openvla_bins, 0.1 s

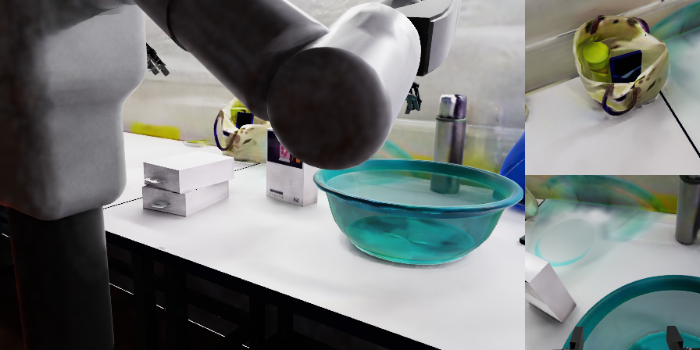R 215 -126 850, 13 29 95, 95 23 -20, 70. L -292 -297 1383, 49 70 51, 52 23 -82, 70. Camera 333, 0 -97 -25

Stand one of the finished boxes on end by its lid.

120 126 138 125 126 126 255 128 128 128 128 128 128 255
